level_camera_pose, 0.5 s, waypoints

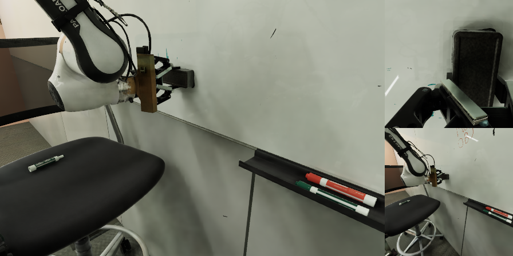R -49 132 740, 72 0 70, 1 100 -2, 50. Camera 305, 0 38 93, 100 0 0
R488533435572500570501600498050

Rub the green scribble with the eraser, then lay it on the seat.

R480542447572498569502600501010
